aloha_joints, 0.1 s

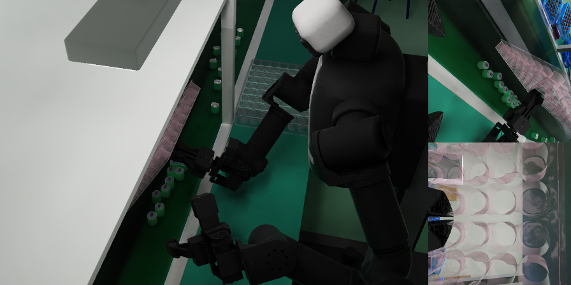R joints -35 -11 87 -49 -15 -51 -75, 526 -45 186, 94 -1 34, -1 -100 1, 2. L joints 26 26 35 -139 2 44 -76, 339 288 226, 49 -64 -59, -79 -61 0, 92. Camera 93 1069 1271, 17 -72 -67, -97 -23 0
[0.458, 0.452, 0.617, -2.423, 0.035, 0.767, -1.334, 1.00, -0.606, -0.198, 1.525, -0.850, -0.266, -0.894, -1.307, 0.02]

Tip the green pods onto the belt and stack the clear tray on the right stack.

[0.458, 0.452, 0.617, -2.423, 0.035, 0.767, -1.334, 1.00, -0.579, -0.226, 1.445, -0.926, -0.218, -0.853, -1.274, 0.00]
